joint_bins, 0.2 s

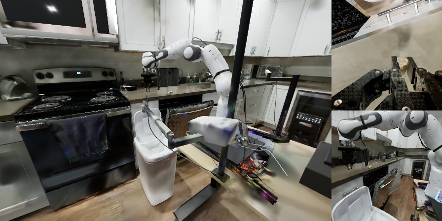R joints 15 38 2 -72 -2 112 46, 710 219 62, 2 0 -100, 46 89 1, 18. Camera -461 827 323, 77 -54 -34, -58 -82 0

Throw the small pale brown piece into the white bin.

128 128 128 128 128 128 128 1
